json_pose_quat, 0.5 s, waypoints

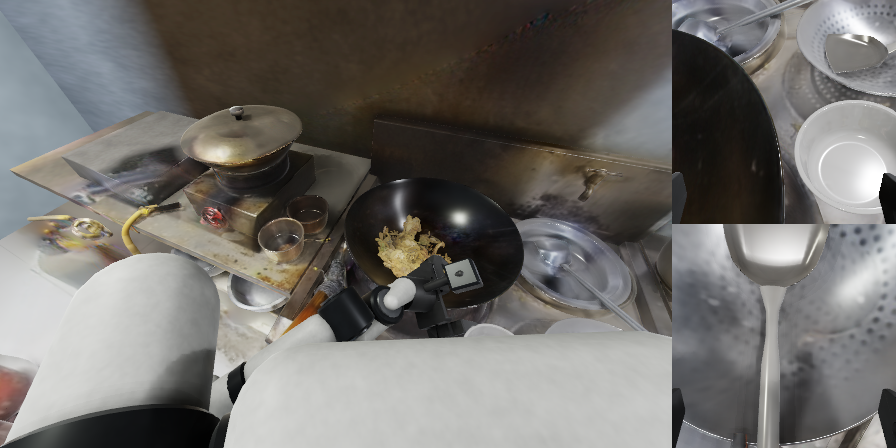R 57 -493 170, 50 -1 -87, 7 -100 6, 89. L 280 -174 228, 9 -90 -42, -99 -3 -15, 89. Base. Camera 65 55 678, 68 0 -73, -3 -100 -3
{"right": {"position": [0.057, -0.493, 0.170], "rotation": [0.018, 0.965, 0.043, 0.259], "gripper": 0.089}, "left": {"position": [0.280, -0.174, 0.228], "rotation": [0.326, 0.579, -0.614, 0.426], "gripper": 0.089}, "base": [0.000, 0.000, 0.000]}

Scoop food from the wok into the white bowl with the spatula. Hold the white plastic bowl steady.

{"right": {"position": [0.054, -0.490, 0.168], "rotation": [0.011, 0.966, 0.041, 0.256]}, "left": {"position": [0.241, -0.196, 0.206], "rotation": [0.298, 0.567, -0.671, 0.372]}, "base": [0.000, 0.000, -0.001]}
